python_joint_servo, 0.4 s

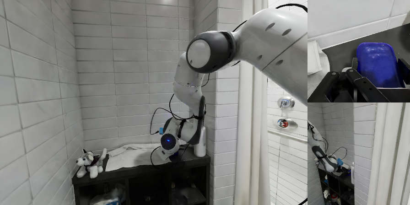R joints 11 43 -17 -112 -114 145 -21, 655 -177 323, 55 -68 -49, -78 -63 0, 65. Camera 89 417 721, 79 -60 -10, -61 -79 -3
arm.servo_j([0.185, 0.745, -0.305, -1.962, -1.988, 2.532, -0.372])
arm.gripper.move(0.065)

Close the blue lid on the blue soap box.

arm.servo_j([0.186, 0.724, -0.307, -1.970, -1.989, 2.549, -0.383])
arm.gripper.move(0.084)
